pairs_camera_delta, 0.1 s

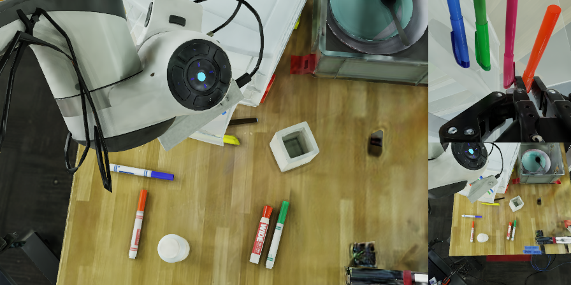R -117 -133 754, -29 -19 94, -82 56 -14, 11. Camera 955, 0 -24 -97

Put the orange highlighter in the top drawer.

position x=+1 y=-2 z=-2 grip=+13
